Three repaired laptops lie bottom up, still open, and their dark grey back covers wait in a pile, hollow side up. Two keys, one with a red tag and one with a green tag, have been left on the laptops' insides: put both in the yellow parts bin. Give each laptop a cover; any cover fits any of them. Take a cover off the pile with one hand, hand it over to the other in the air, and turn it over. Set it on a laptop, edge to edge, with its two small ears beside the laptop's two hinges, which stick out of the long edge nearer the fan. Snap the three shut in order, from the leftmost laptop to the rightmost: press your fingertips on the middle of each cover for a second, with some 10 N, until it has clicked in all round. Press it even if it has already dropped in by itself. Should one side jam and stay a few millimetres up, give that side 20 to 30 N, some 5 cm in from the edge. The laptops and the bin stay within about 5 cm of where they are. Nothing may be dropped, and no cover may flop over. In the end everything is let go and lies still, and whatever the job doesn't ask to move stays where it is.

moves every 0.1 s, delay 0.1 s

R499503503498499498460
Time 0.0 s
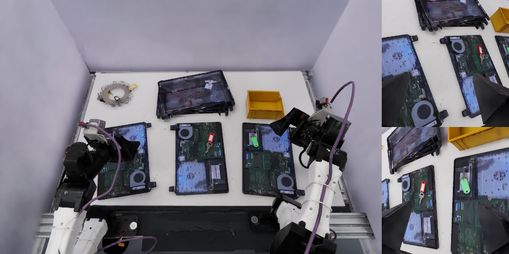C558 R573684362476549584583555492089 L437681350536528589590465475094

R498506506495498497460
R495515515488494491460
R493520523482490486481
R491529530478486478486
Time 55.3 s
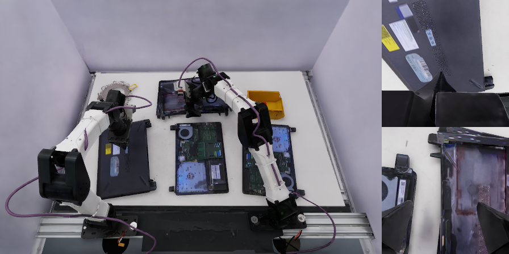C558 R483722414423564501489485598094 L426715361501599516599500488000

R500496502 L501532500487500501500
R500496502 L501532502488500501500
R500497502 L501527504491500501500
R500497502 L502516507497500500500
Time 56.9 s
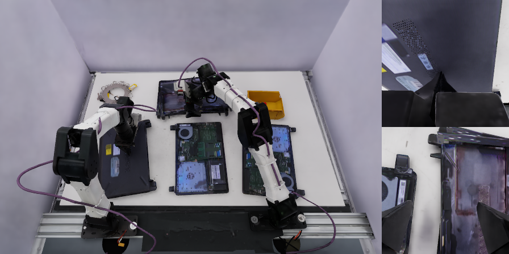C558 R483721415423564502489485598094 L426731362499600501599501488000

L500498501
L500497501
L500502499499500500500
L500508497
L500513495497500500500
L500518493496500500500
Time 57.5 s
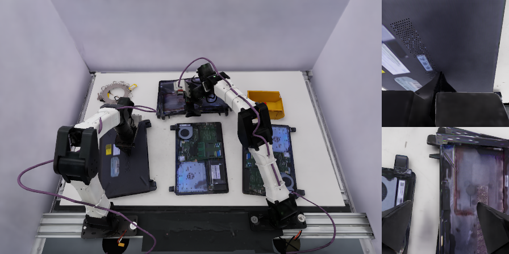C558 R483721415423564502490484598094 L426732361499600500599501488000

L500515494496500500500
L500513495497500500500
L500513495497500500500
L500513494497500500500
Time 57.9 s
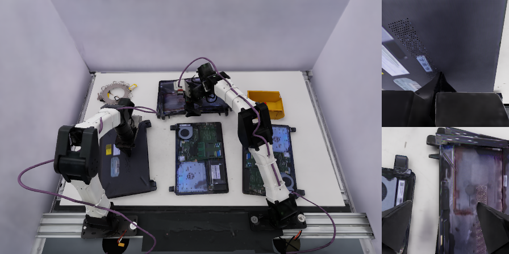C558 R483720415423564502490484598094 L426732361499600500599501488000

R501502499 L499513495497500500500
R501503499 L500513495497500500500
R500503499 L500513495497500500500
R501503499 L500513494497500500500
R501503499 L500508497
R501503499 L500503499499500500500
R501503499 L500497500500500500500
R501502499 L500492502502500500500
R500502499 L500486501504500500500
L500480500505500499500
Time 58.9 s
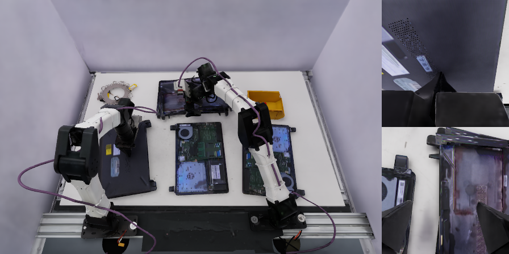C558 R483721415423564502490484598094 L426732361499600500599501488000

L500462497511500498500
L500447493516500498500
L499436488518500497500
L499435486518500497500
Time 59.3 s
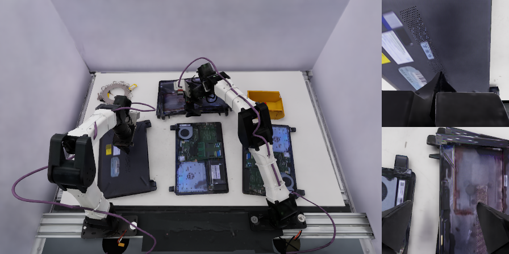C558 R483721415423564502490484598094 L426720361501599513599501488000

L499451487513500498500
L499467488508500498500
L499483492503500499500
L500491495
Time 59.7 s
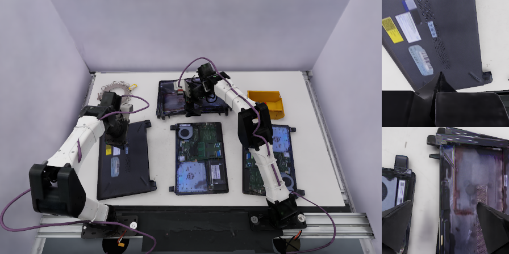C558 R483721415423564502490484598094 L426708358502597525599501488000

L500494498
L500493500
L500493501
L500493501
